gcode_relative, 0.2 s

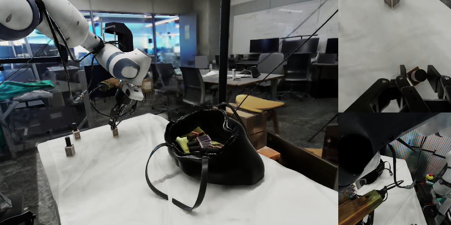R 562 397 77, -39 32 -86, 66 76 -1, 36. Camera 317 -473 397, 51 80 -32, 83 -55 -4

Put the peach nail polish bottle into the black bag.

G91 G1 X-0.3 Y0.2 Z0.4 A0.0 B0.0 C0.0 S36.5
